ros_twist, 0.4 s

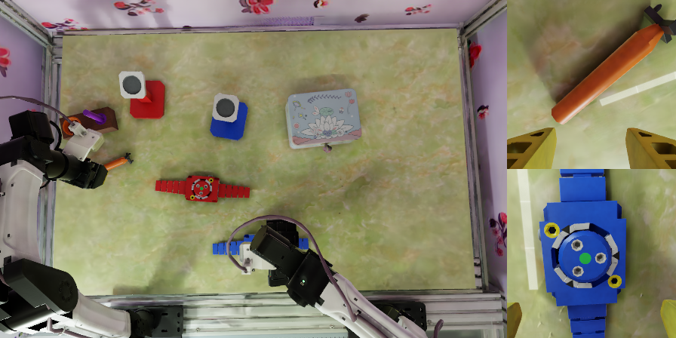R 184 -26 57, 5 23 -97, 100 2 5, 93. L 383 425 58, -2 -6 -100, -37 -93 7, 45. Camera 307 20 862, 9 0 -100, -2 -100 0

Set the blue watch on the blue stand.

right_twist: {linear: {x: 0.000, y: 0.000, z: 0.000}, angular: {x: 0.00, y: 0.00, z: 0.00}}
right_gripper: {position: 0.093}
left_twist: {linear: {x: 0.000, y: 0.000, z: 0.000}, angular: {x: -0.01, y: 0.15, z: 2.00}}
left_gripper: {position: 0.045}
